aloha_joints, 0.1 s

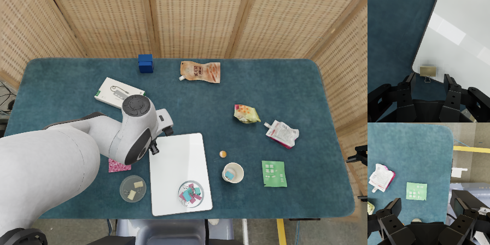R joints -27 -31 -10 -146 -6 115 7, 299 -485 302, 0 0 -100, -100 -8 0, 85. L joints -10 13 -9 -142 4 154 -7, 441 90 53, -2 1 -100, -87 -48 2, 47. Camera 218 -25 869, 36 -1 -93, 3 -100 2
[-0.179, 0.227, -0.159, -2.483, 0.076, 2.685, -0.120, 0.55, -0.480, -0.537, -0.176, -2.545, -0.096, 2.009, 0.118, 1.00]

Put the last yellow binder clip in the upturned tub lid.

[-0.191, 0.303, -0.143, -2.463, 0.104, 2.758, -0.154, 0.55, -0.480, -0.537, -0.176, -2.545, -0.096, 2.009, 0.118, 1.00]
